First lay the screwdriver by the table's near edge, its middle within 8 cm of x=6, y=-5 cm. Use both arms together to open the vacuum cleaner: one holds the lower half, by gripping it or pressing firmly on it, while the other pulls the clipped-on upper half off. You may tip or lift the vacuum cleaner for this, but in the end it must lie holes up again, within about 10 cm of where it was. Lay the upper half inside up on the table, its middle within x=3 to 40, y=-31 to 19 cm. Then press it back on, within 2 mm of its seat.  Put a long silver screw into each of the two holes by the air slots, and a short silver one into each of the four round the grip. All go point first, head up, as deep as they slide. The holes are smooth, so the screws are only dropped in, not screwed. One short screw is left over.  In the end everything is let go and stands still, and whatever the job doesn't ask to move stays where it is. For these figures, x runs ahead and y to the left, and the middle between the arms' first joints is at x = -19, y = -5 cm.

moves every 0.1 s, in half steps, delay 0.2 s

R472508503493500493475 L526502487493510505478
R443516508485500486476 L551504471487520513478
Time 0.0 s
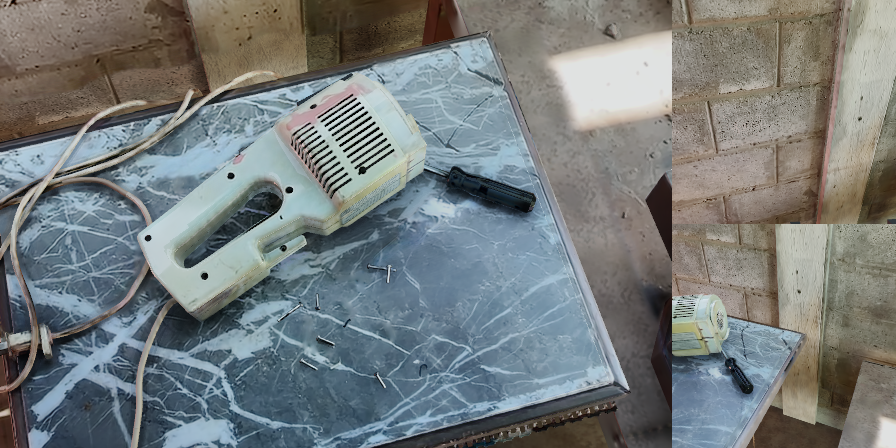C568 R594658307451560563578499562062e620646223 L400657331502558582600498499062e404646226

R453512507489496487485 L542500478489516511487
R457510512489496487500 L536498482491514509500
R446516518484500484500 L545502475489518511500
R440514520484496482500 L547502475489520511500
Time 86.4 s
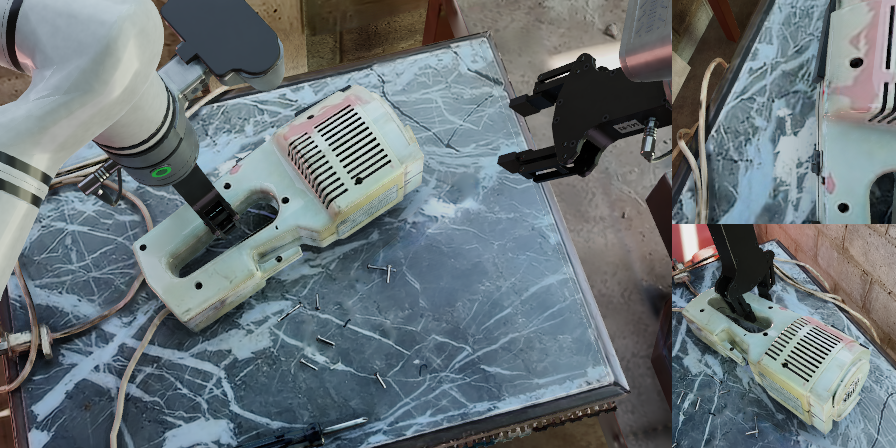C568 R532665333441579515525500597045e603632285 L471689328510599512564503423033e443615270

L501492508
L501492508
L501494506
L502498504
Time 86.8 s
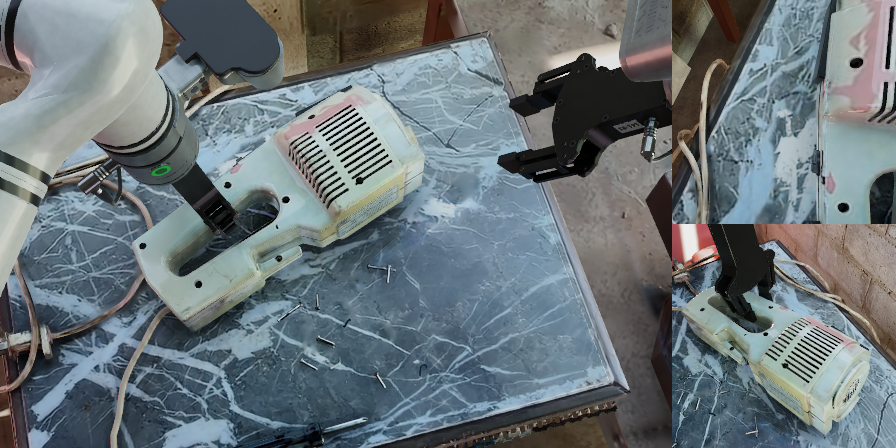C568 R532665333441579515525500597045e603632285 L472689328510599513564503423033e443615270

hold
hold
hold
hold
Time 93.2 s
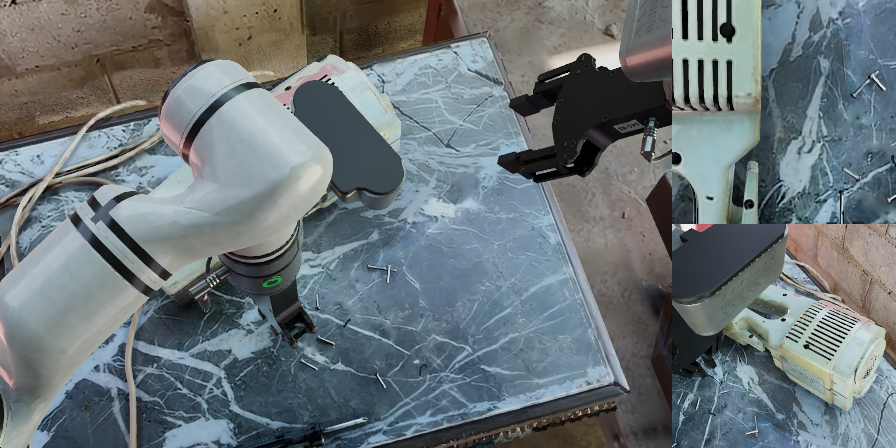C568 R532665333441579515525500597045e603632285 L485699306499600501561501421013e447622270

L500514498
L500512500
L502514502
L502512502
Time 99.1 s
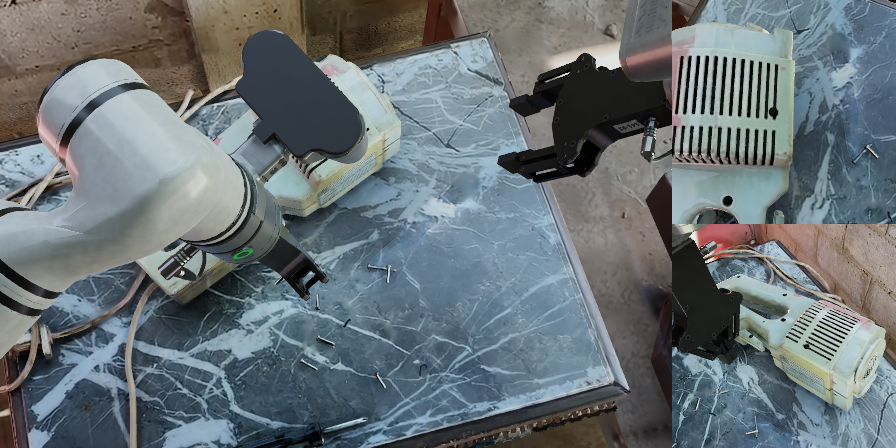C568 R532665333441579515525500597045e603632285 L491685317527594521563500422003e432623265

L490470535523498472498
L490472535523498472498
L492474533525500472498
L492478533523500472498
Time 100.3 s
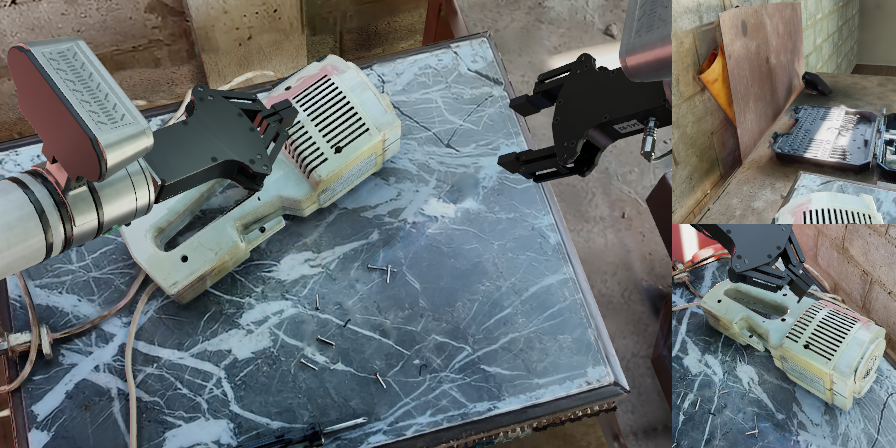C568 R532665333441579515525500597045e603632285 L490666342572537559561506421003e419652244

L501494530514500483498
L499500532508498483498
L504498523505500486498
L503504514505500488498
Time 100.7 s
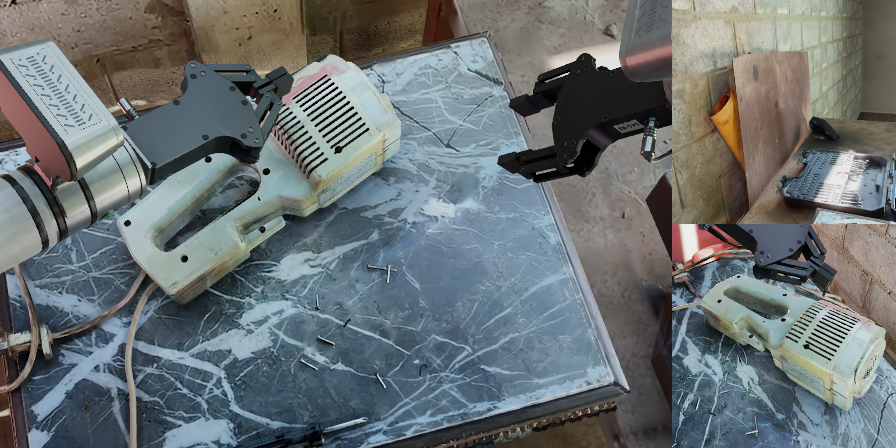C568 R532665333441579515525500597045e603632285 L489666348575525562563505422003e424656244

L503512508505500490498
L503516506503500490498
L503514506505500490498
L503512508505500490498
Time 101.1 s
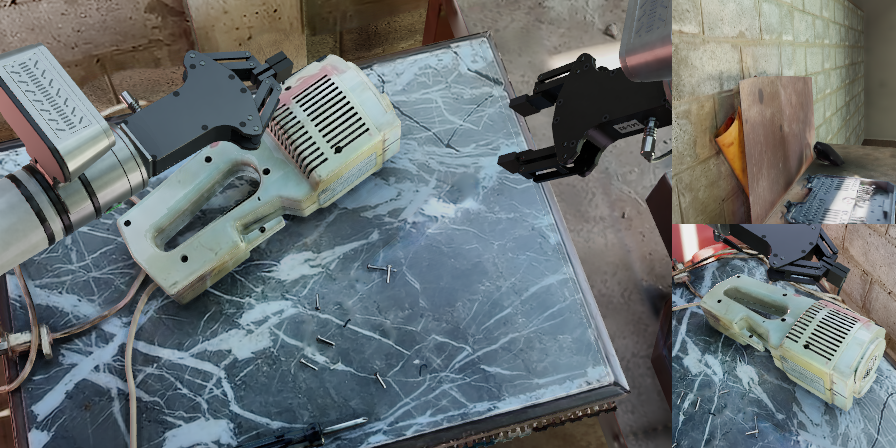C568 R532665333441579515525500597045e603632285 L489667351576516563563504423003e428658245

L503512506503502490498
L504508502
L504504500
hold
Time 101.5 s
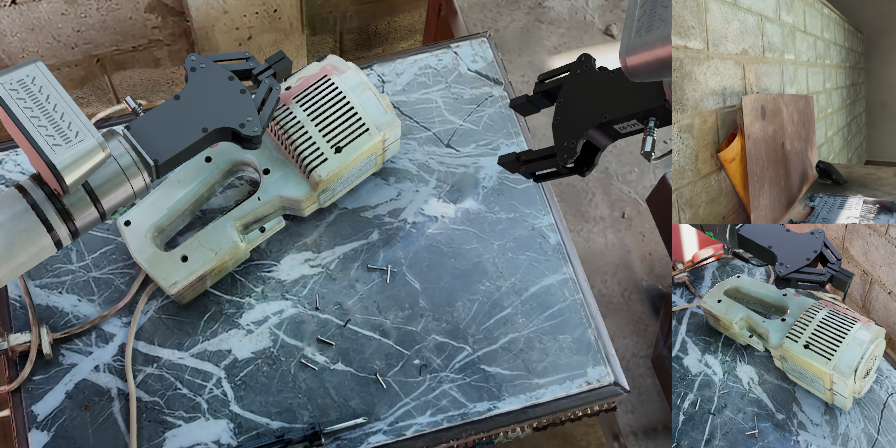C568 R532665333441579515525500597045e603632285 L489669352577510563563503423003e431659247

hold
hold
L500504496
L500508496
L498510496
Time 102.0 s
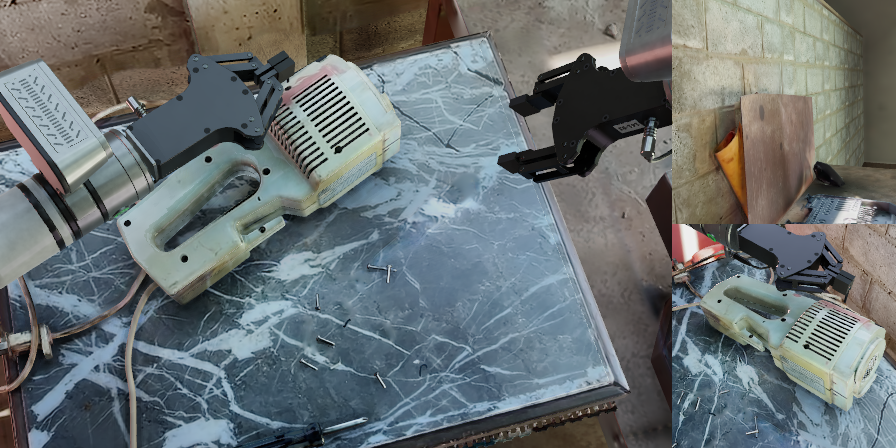C568 R532665333441579515525500597045e603632285 L489669352577510563563503422003e432659247

L498510498
L498508500
L500510500
L500508500
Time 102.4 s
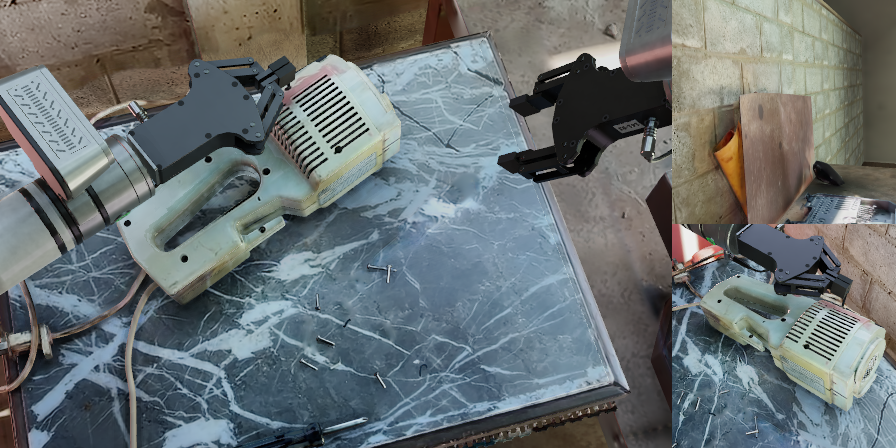C568 R532665333441579515525500597045e603632285 L489670352577510563563503422003e432659247

L502506500
L502506500
L502506500
hold
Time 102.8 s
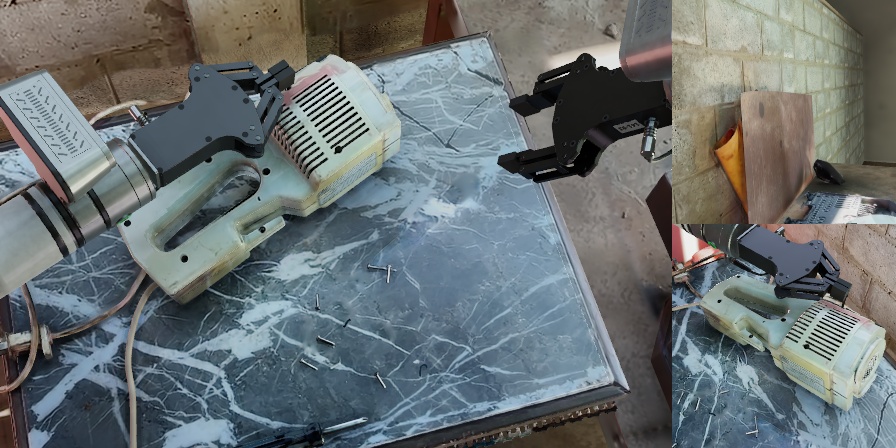C568 R532665333441579515525500597045e603632285 L489672352577510563563503422003e432659247

hold
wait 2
L500506500
L500510500
L500508500
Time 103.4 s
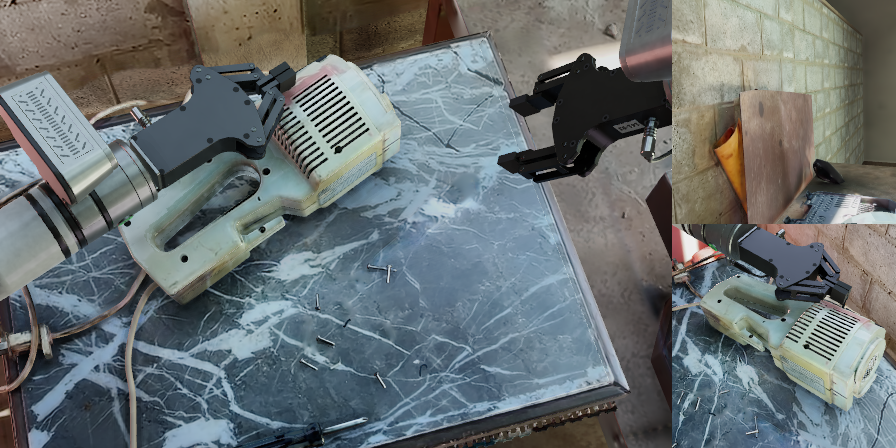C568 R532665333441579515525500597045e603632285 L489673352577510563563503422003e433659247

hold
L500500500500500500514
L500500500500500502508
hold
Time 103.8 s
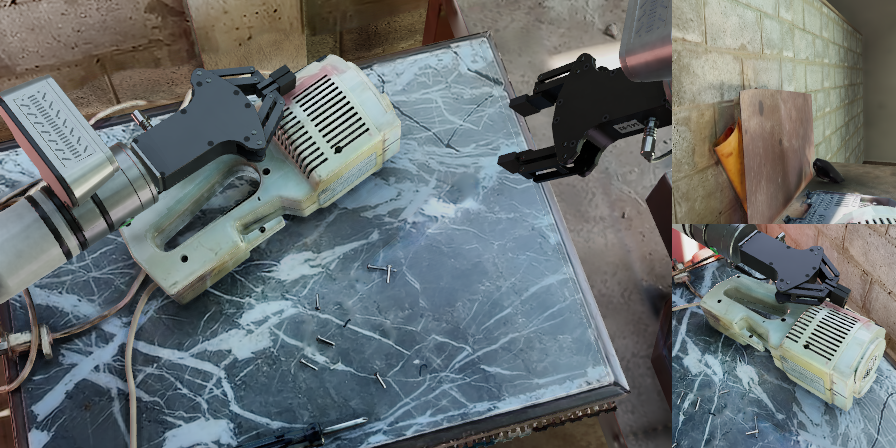C568 R532665333441579515525500597045e603632285 L489674352577510563563503422005e433659248

hold
L496502500
hold
hold
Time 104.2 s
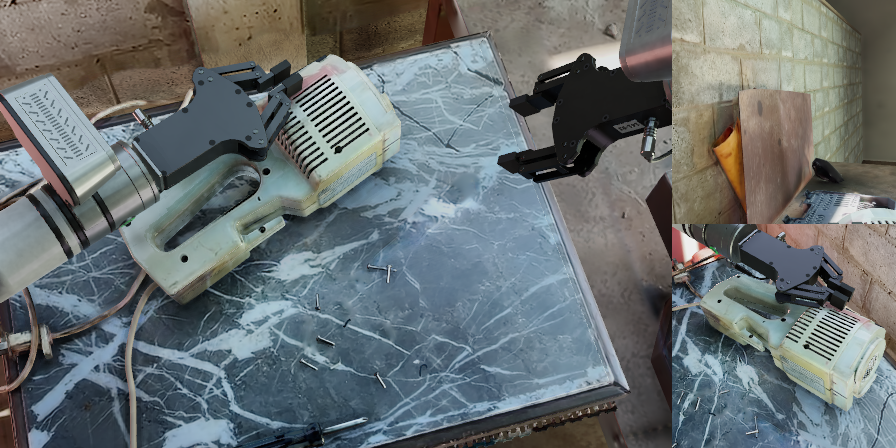C568 R532665333441579515525500597045e603632285 L490673352577510563563503422011e433659247

hold
L496476496496498498500
L491452491490498497500
L492462483482498498500
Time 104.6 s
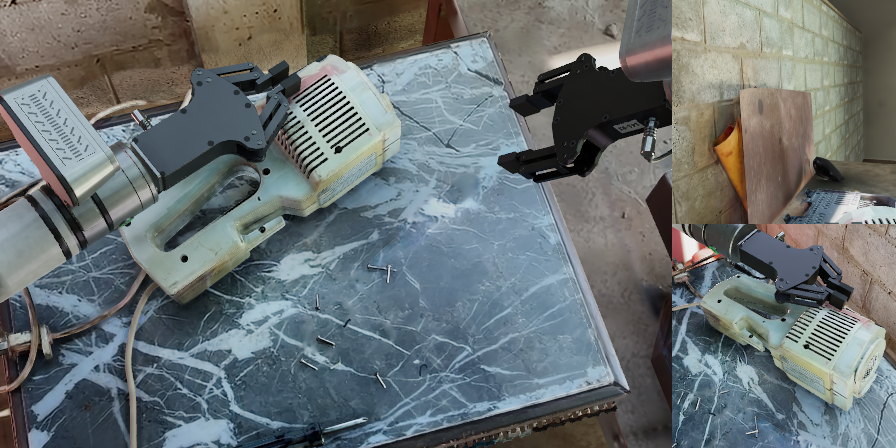C568 R532665333441579515525500597045e603632285 L489672352577511563563500423011e431659246

L494484477470496499500
L497500470466494498500
L495500467468492499500
L496506463468492501505
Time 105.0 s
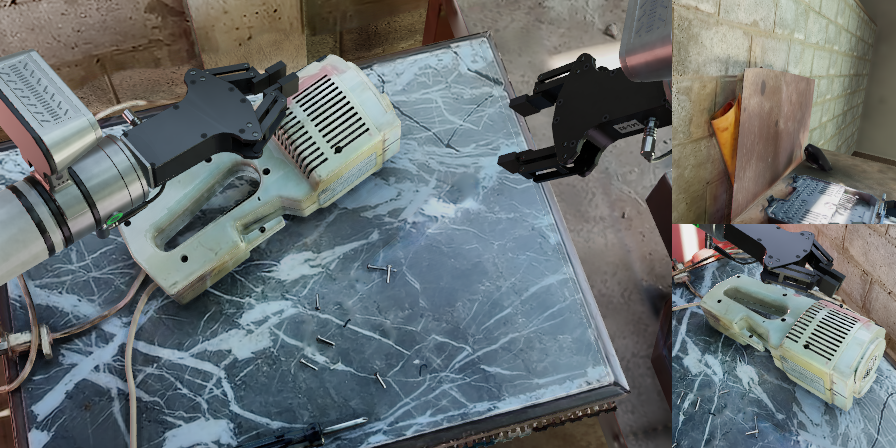C568 R532665333441579515525500597045e603632285 L489667347576522562565481426011e425658243

L496504465470492501505
L498504466468490503500
L498506466468490503500
L500504466469490505500
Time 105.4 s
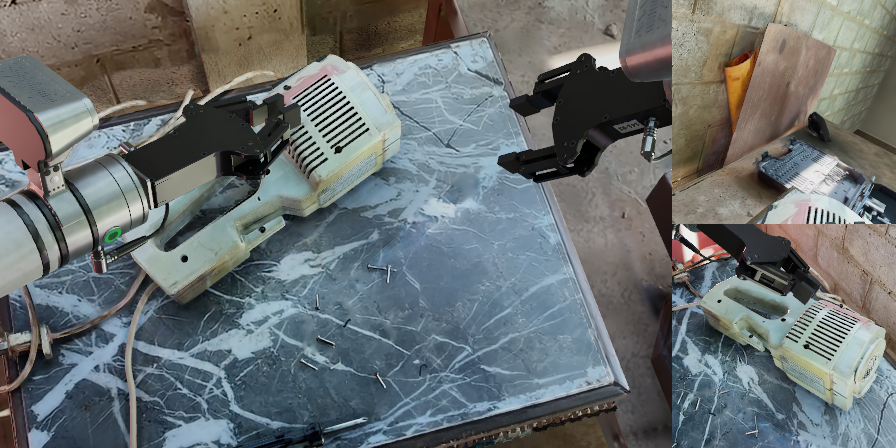C568 R532665333441579515525500597045e603632285 L489670340572537559570461440015e419654240

L501506468467488505500
L503506468469488507500
L501506468469488507500
L501506470469486507500
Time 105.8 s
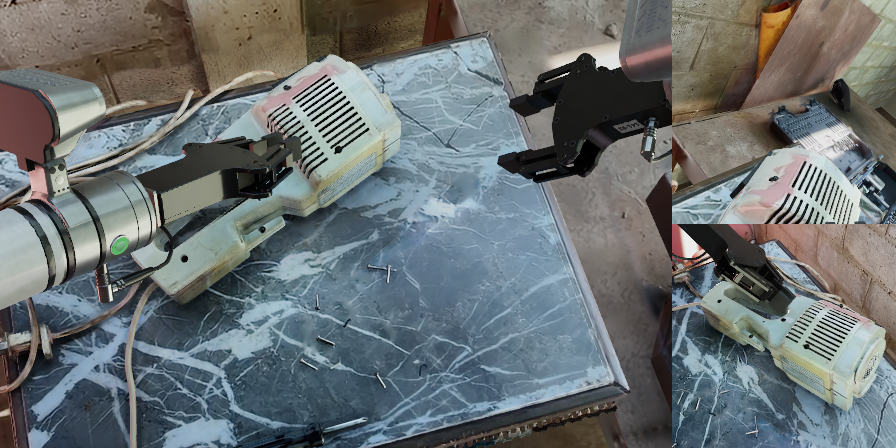C568 R532665333441579515525500597045e603632285 L489672333565553554575448460015e414648242

L501508472469486507500
L503508470471486507500
L501510470471482509500
L503510470471482509500
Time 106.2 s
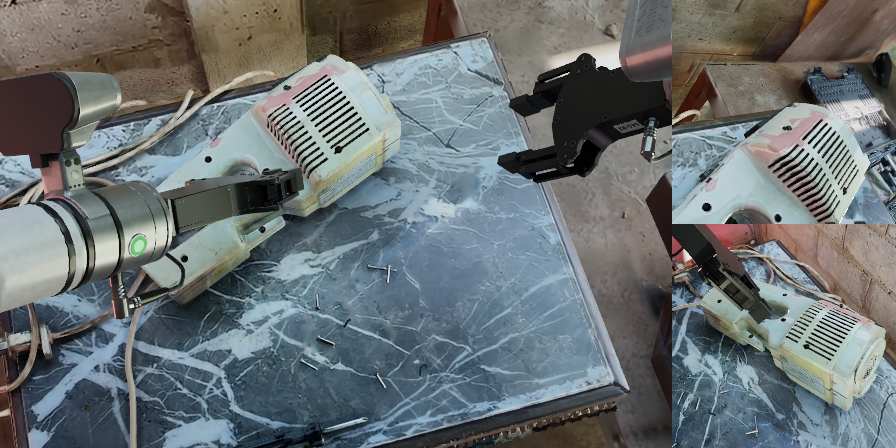C568 R532665333441579515525500597045e603632285 L489674326557567547580443483015e414641247

L503510472473482509500
L503512474473482511500
L501512472473480511500
L503510472473478509500
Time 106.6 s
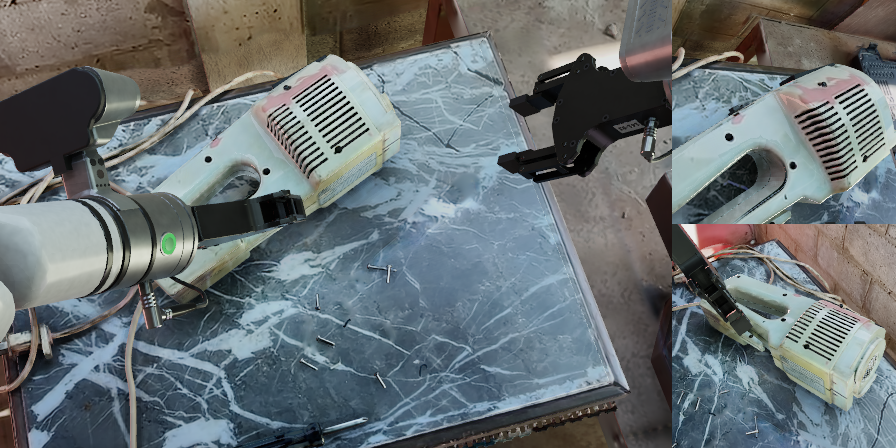C568 R532665333441579515525500597045e603632285 L489677320546580538584447509015e416633254

L503512472475478511500
L505514470475478511500
L505516470475478511500
L505518470477476512500
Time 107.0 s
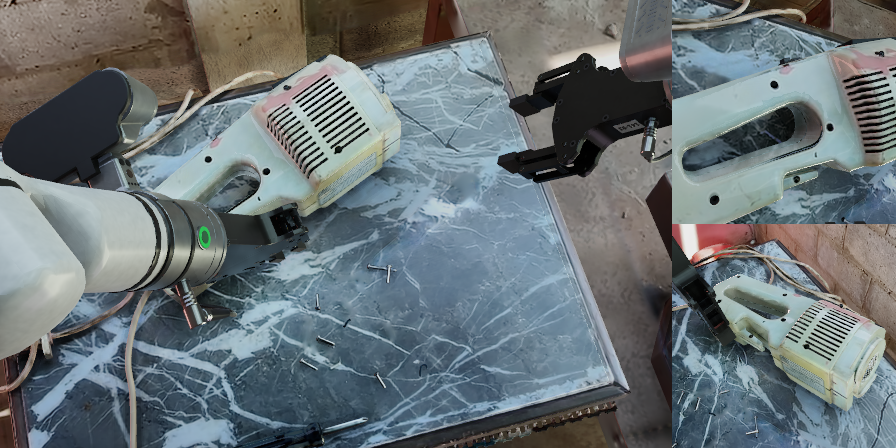C568 R532665333441579515525500597045e603632285 L489680314534590529584457534015e423627260

L507518469477476512500
L505518468478476514500
L505518468478474514500
L508518467480474514500
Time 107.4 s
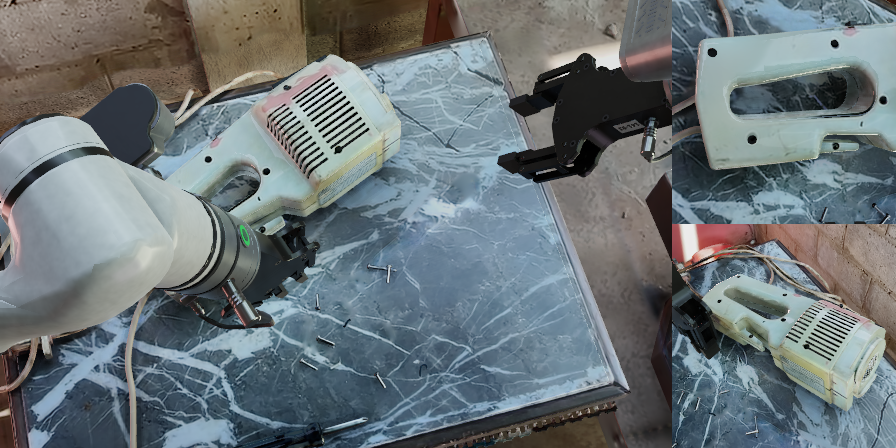C568 R532665333441579515525500597045e603632285 L488684308521596518577472557015e431624265

L508520465480472514500
L505520468485474512500
L505518472487478511500
L504514478489484509500
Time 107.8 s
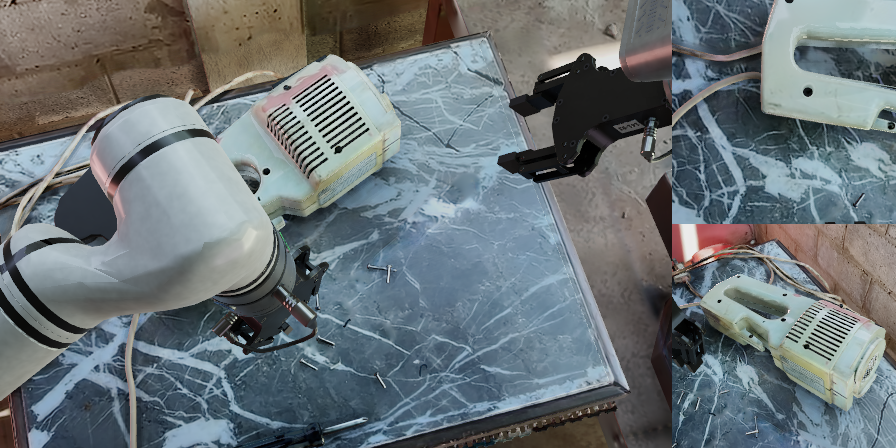C568 R532665333441579515525500597045e603632285 L489688302509599508564488576015e439622268

L503514486493488507500
L503516490495490506500
L501516492495490506500
L501514494495490506500
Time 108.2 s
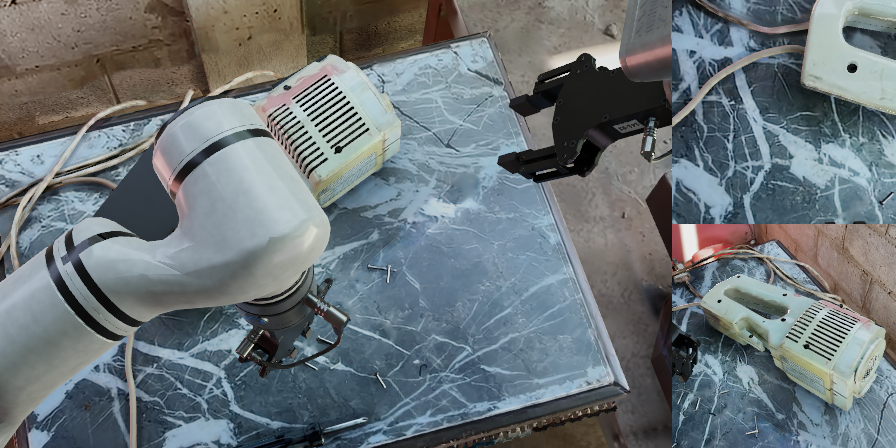C568 R532665333441579515525500597045e603632285 L489692299503600503556495583015e444622269

L503512494495490506500
L503512494496492504500
L502506496
hold
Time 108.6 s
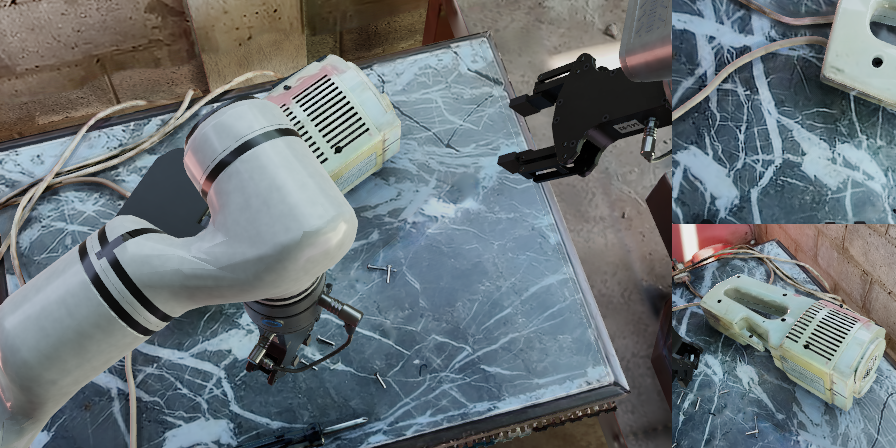C568 R532665333441579515525500597045e603632285 L489694298500600500550500587015e446623270

hold
hold
L500512498
L500522498
L500524498
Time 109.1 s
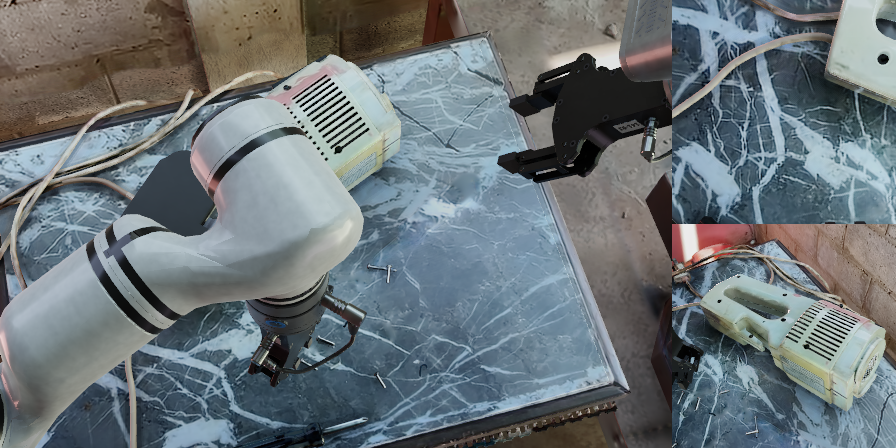C568 R532665333441579515525500597045e603632285 L489695298500600500550500587015e447623270

L502518498
L502514500
L502514500
L500514498
